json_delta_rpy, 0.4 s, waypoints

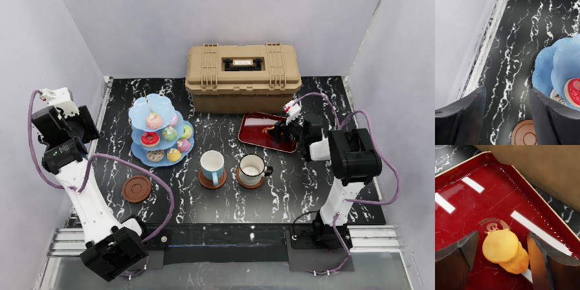R 428 -197 47, 74 59 -32, 62 -78 0, 56. L 277 443 286, 84 27 -48, 31 -95 1, 49. Camera -184 20 947, 51 2 -86, -1 -100 -3

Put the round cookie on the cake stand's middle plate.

{"right": {"position": {"x": -6.9, "y": 0.1, "z": -12.8}, "rotation": {"roll": 0.0, "pitch": 1.7, "yaw": -0.4}, "grip": 0.61}, "left": {"position": {"x": 0.1, "y": -0.1, "z": 0.0}, "rotation": {"roll": 0.0, "pitch": -0.1, "yaw": 0.0}, "grip": 0.55}}
